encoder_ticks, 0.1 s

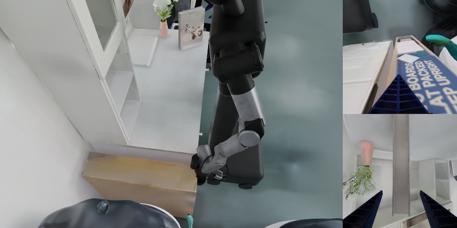R joints 31 -54 -42 -40 -138 103 -25, 116 -555 212, 78 46 -42, -50 87 0, 75. L joints 19 23 -2 -71 33 42 -68, 65 385 -215, 1 0 -100, 8 100 1, 0. Camera 105 837 1069, 12 -56 -82, -99 -15 -4
2395,1429,1574,1597,477,3214,1767,75,2260,2306,2030,1244,2424,2529,1277,0

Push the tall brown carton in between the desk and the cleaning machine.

2395,1429,1574,1597,477,3214,1767,76,2251,2305,2033,1228,2420,2513,1276,0
